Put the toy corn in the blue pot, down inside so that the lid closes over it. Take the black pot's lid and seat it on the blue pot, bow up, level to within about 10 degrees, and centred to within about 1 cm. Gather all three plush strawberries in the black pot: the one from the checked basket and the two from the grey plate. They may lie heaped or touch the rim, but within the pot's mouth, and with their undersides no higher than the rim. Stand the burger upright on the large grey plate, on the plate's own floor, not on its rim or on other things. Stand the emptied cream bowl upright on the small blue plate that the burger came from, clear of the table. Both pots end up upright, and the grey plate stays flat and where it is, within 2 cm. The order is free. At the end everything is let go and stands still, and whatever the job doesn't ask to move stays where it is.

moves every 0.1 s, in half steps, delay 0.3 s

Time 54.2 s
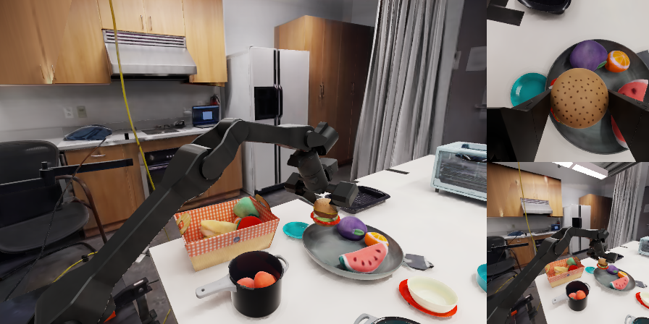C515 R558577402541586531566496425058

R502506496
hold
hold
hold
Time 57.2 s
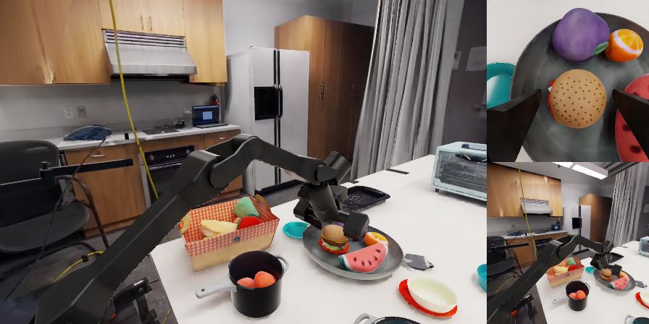C515 R562594398541585532566496425086

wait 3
R496478500
R496460495
R496424482502506501500
R499400470503512499500
R521426437509538500500
R545462408513562500500
R556494390514574503500
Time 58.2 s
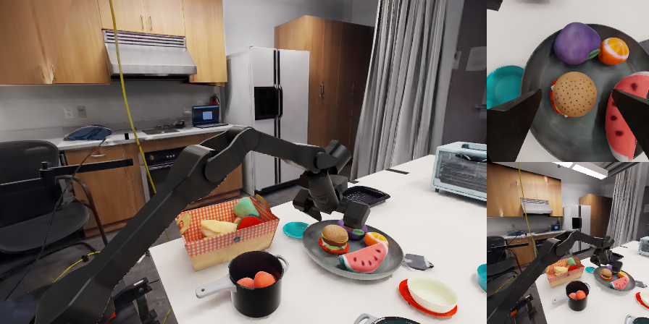C515 R562583396542585531565496424086

R557498388514572503500
R557496392515572501500
R558498390515572501500
R559510389513566500500
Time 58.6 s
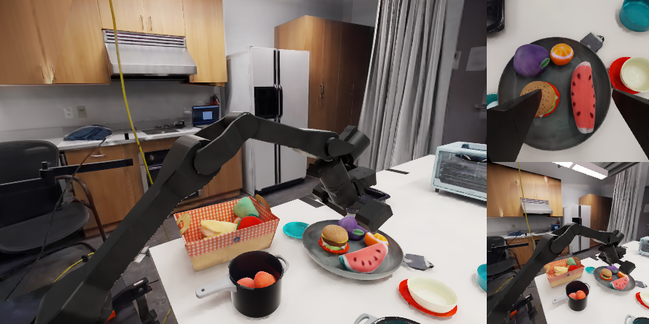C515 R570576378552584518529503404086

R558518390512558499500
R549528408507538499500
R541532424504522500500
R525528452502508501500
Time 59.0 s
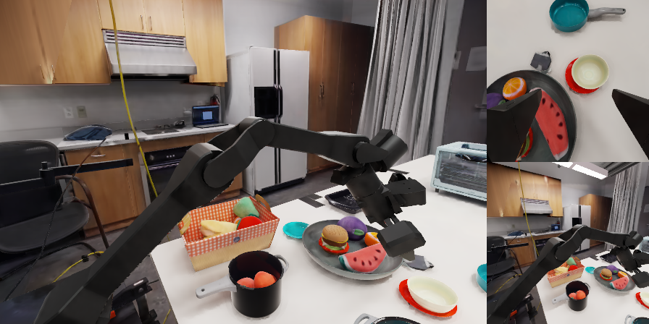C515 R582576356556583499481512402086

R517520471
R508510488
R501504498
hold
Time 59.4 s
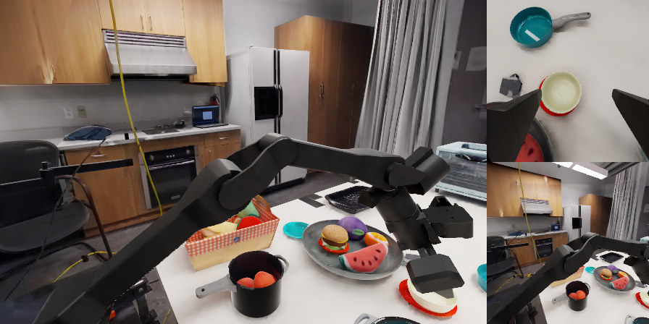C515 R588582342555583492467514407086

hold
hold
hold
hold
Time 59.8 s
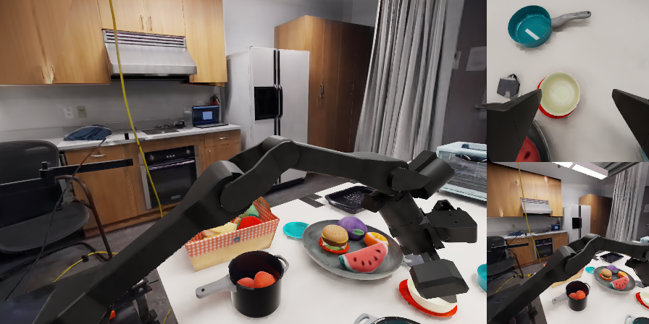C515 R589583341555583493467514407086

R504524500498500499460
R509548496496502500460
R511566497496502500460
R508572497496502500474
R508554497497500501495
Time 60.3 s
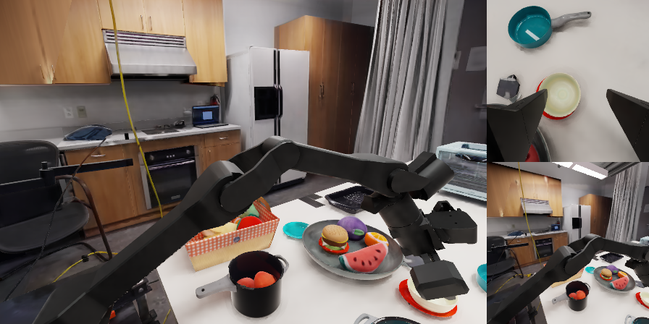C515 R590585341556583493467514407061

R505536498
R502516501
R500506500
hold
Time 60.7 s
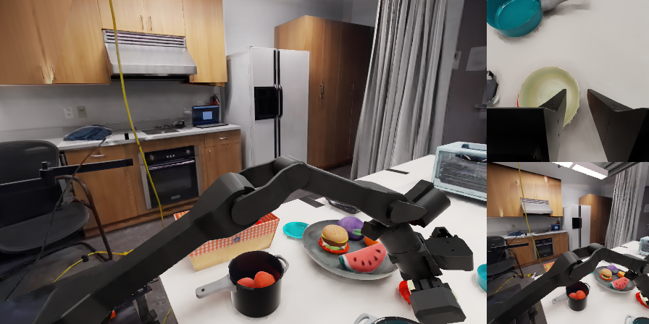C515 R591597341555583490467511406025

hold
hold
R500502500500500500476
R500502500500500500476
R500502500500500500490
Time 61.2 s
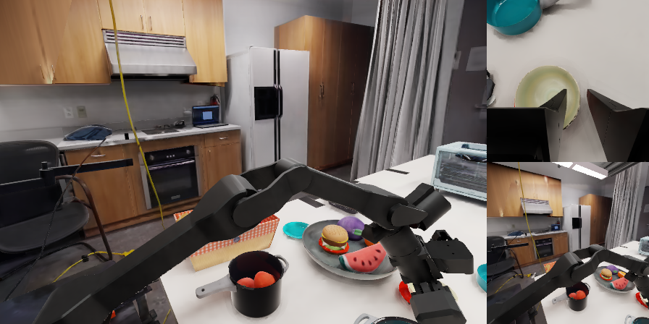C515 R591598341555583490467511406024

hold
hold
hold
hold
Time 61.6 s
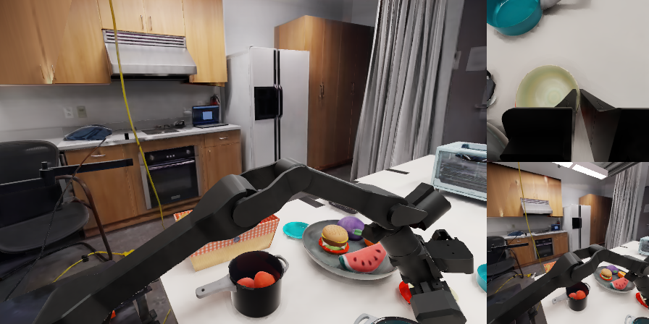C515 R591598341556582490467511406002

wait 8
R496478500
R492456503
R485418503
R483384507
R462400544503494499498
R445428577504488500498
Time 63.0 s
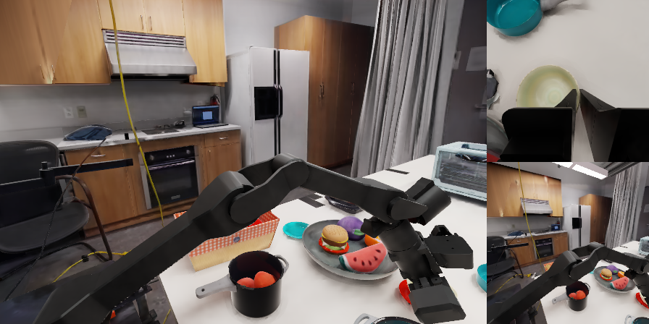C515 R590594341555583490467510406002

R432472602504482502498
R430490610503482504498
R432498611503482504498
R433496614504482502498
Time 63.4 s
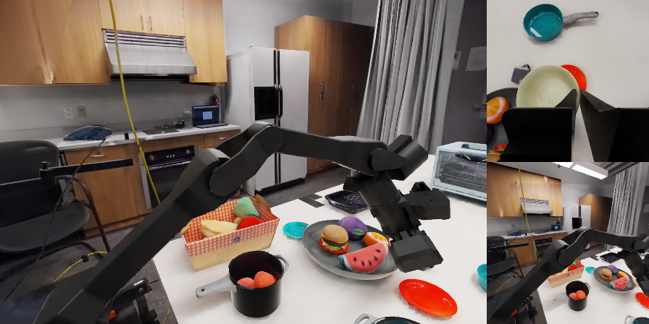C515 R582577351555583494472512405002

R431496613504480502498
R432496611504480502498
R432498611504482502498
R431498613505482503498
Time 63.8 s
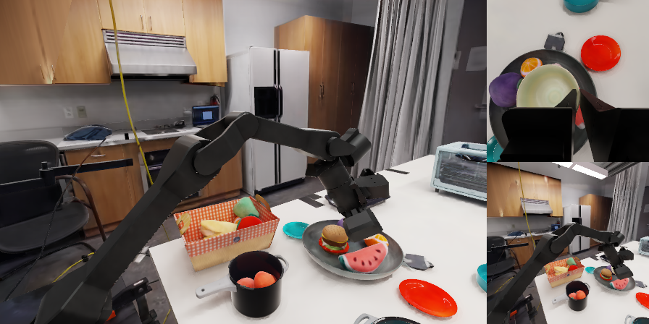C515 R568577374553585503485513402002

R433514609504484502498
R437528605504486502498
R449542586502492501498
R461546568
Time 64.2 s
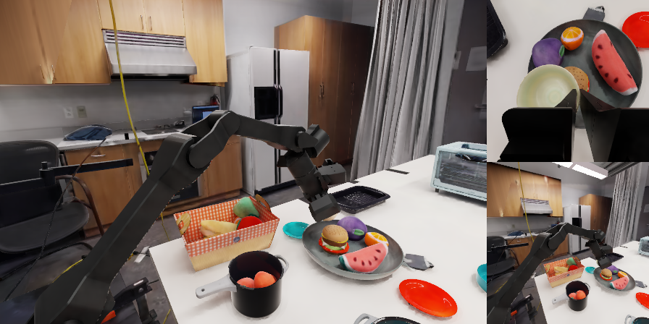C515 R554577396551585512498515401002

R476536542
R485524529
R495510515
R499500506
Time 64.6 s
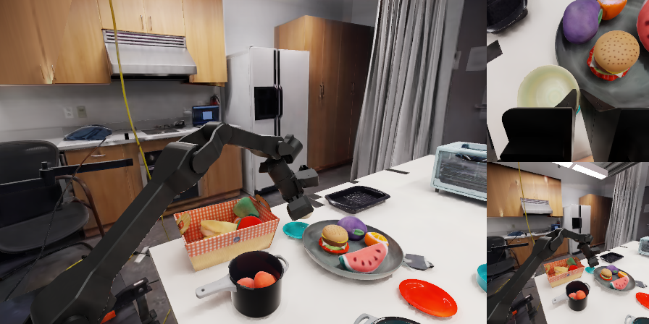C515 R544586412549586515503515401002

hold
R503496499
R502496501
R502496501
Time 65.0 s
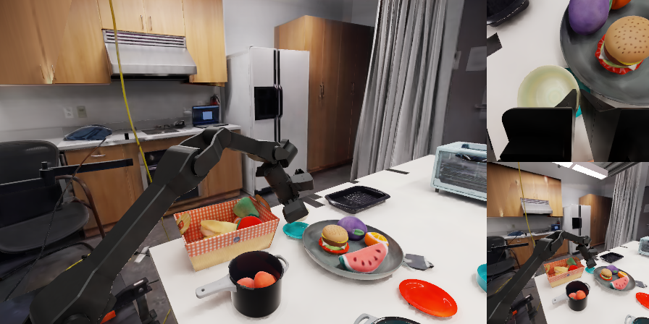C515 R543588415549586514503515401002

R502496501
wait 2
R502520501
R504542502
R504550502
R502548501
R500534500
R498526499
R498514499
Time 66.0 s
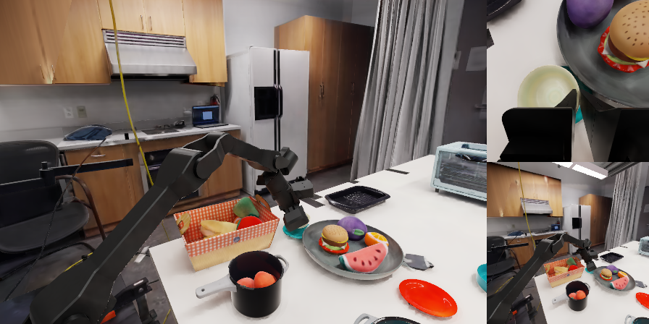C515 R543595415550585515502516401002

R497506501
R498504499
R498506499
R499506497
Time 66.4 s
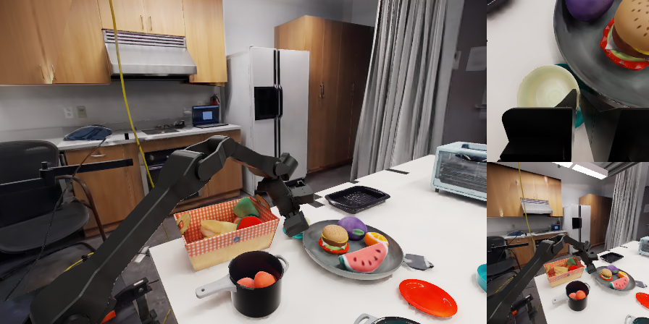C515 R543598415550585515502516401002

hold
R498506499
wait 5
R497498501500498500514
R500498500500498500512
R498502499500500500511
R501494503
R498468499
R497442496
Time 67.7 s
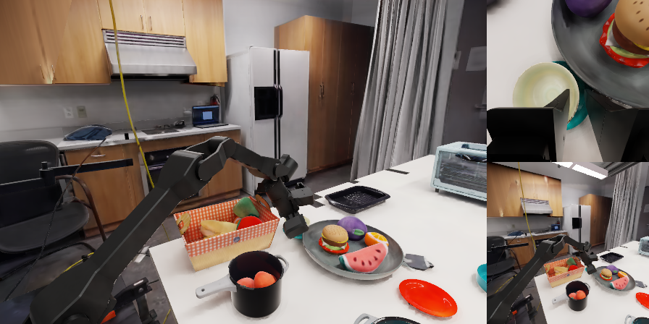C515 R543600415549586515503515401016

R495414493
R493400492
R493420492
R494444495
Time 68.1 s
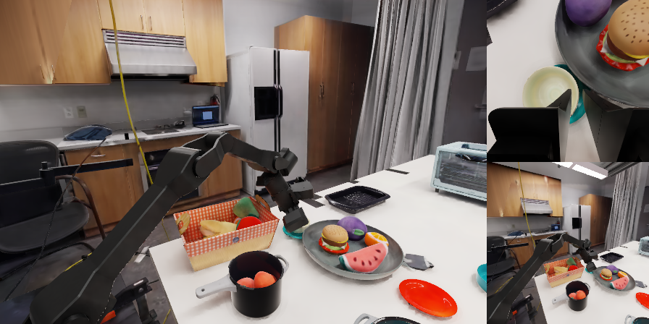C515 R543593414550586515503516401014

R497476496
R499494497
R502498501
hold
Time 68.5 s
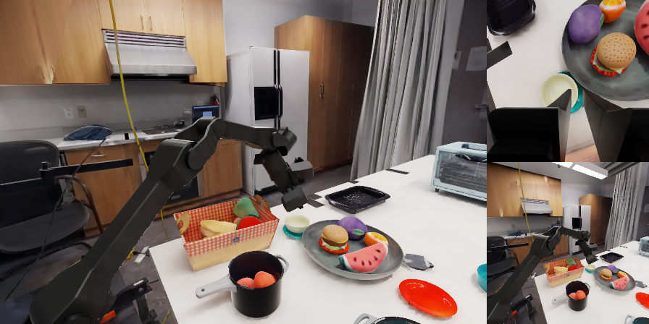C515 R541579413550585515503516401014

hold
hold
hold
R487488482500494500540
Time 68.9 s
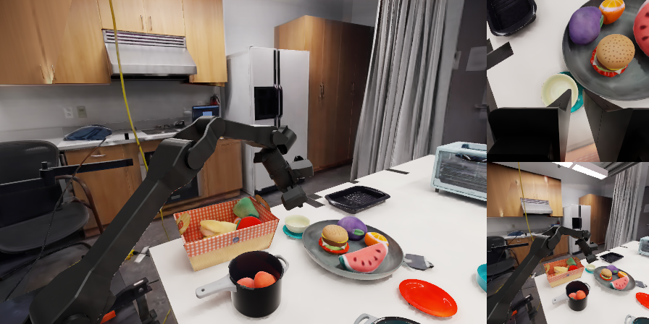C515 R541578413550585515503516401014

R475478465497490496540
R456462441496482494540
R443450426496478491537
R434444414496474491524
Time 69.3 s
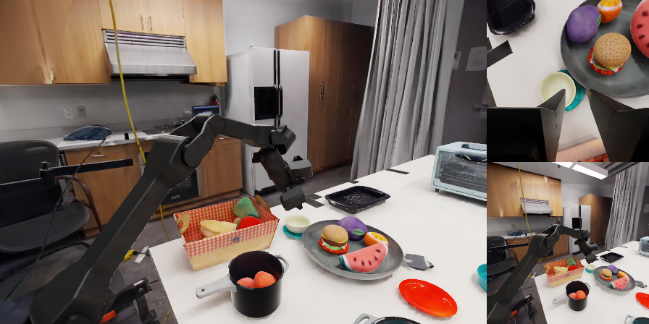C515 R540577411550585516505515401038

R432440409496472491507
R431440406494472490500
R428438407494472490500
R430438408494472490500
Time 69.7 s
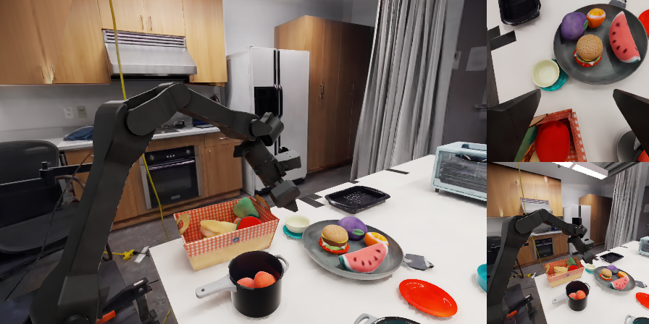C515 R528566396552583522521512403088

R428440407496472491500
R429442410496472491500
R431442411496472491500
R443452426496476491500
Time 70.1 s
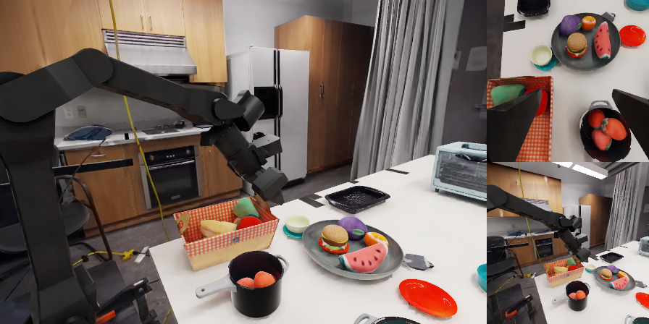C515 R514553377552580529540507409086

R452460440496480494500
R464472457497486496500
R472476463498490495500
R485486481499494497500
